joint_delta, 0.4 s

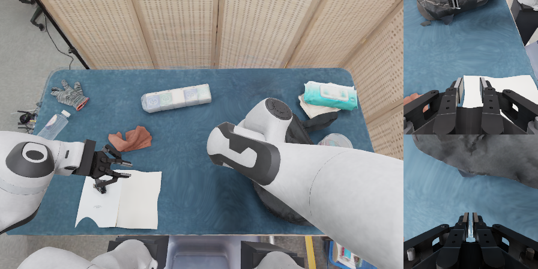R joints 12 0 12 -152 35 147 -4, 363 -50 103, -12 29 -95, -74 -66 -10, 6. L joints -18 -23 53 -164 -25 124 90, 287 275 155, 3 -70 -71, -100 -4 0, 26. Camera 157 8 853, 36 4 -93, 7 -100 -1

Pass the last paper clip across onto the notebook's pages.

R492506494532599445485494 L420501456500408549460501
